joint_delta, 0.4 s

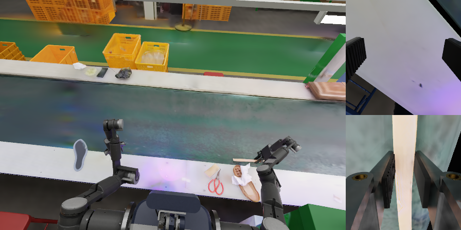R joints -37 69 148 -36 -27 94 39, 585 -638 21, -1 21 -98, -100 -3 0, 19. L joints -130 -104 90 -104 23 145 -32, 458 424 179, -3 4 -100, 67 -74 -5, 75. Camera -84 0 1301, 64 4 -77, 9 -100 2

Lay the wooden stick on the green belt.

R500499500500500499500540 L503499501496501502501500
